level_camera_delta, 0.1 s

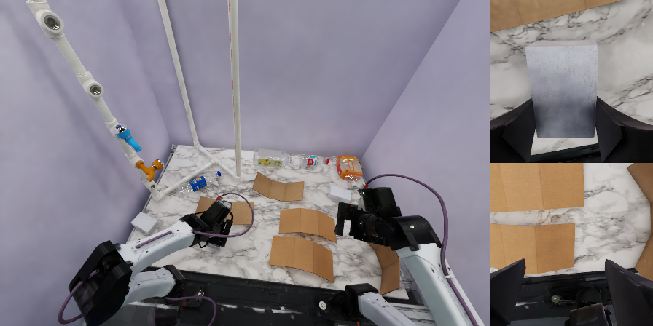R 366 640 288, 9 85 52, 97 3 -22, 89. L -101 796 335, 15 88 45, 94 0 -33, 60. Camera 851, 1 73 69, 100 -2 0

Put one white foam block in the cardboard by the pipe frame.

R500500500500500500500 L499488498499500501493
